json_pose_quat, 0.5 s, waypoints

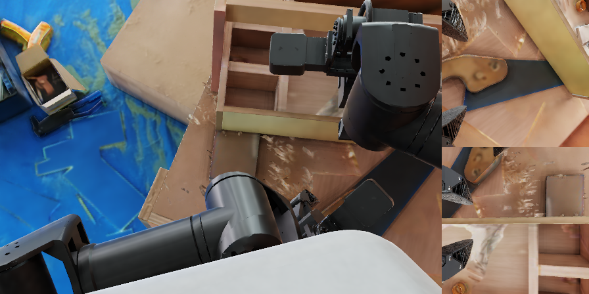R 447 -197 130, 1 -5 -100, 99 -11 1, 53. L 280 -190 52, 32 -42 -85, -79 -61 0, 92. Camera 144 6 922, 30 0 -95, -1 -100 0
{"right": {"position": [0.447, -0.197, 0.130], "rotation": [0.022, 0.746, 0.665, -0.016], "gripper": 0.053}, "left": {"position": [0.280, -0.190, 0.052], "rotation": [0.121, 0.865, -0.422, 0.245], "gripper": 0.092}}

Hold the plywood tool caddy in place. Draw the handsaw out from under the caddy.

{"right": {"position": [0.445, -0.195, 0.096], "rotation": [0.018, 0.747, 0.664, -0.019]}, "left": {"position": [0.292, -0.203, 0.028], "rotation": [0.119, 0.865, -0.418, 0.250]}}
